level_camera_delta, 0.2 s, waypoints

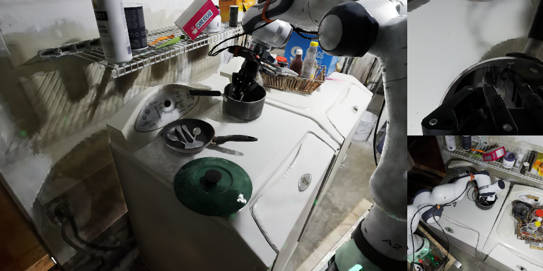R 147 446 911, -39 86 -32, -61 1 79, 22. Camera 548, 1 58 81, 100 -2 0

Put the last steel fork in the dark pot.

R503506503500500501478
